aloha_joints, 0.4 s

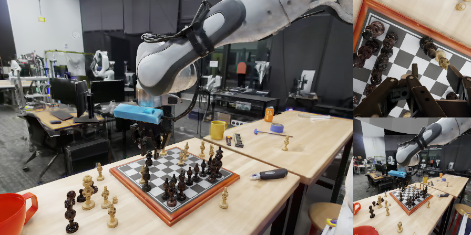R joints -1 -2 17 -126 -1 127 82, 516 145 146, 2 0 -100, 91 42 2, 42. Camera 38 477 419, 71 -66 -25, -67 -74 4
[-0.019, -0.031, 0.296, -2.191, -0.012, 2.210, 1.426, 0.50]

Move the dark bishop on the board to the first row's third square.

[-0.011, 0.009, 0.304, -2.166, -0.020, 2.198, 1.447, 0.50]
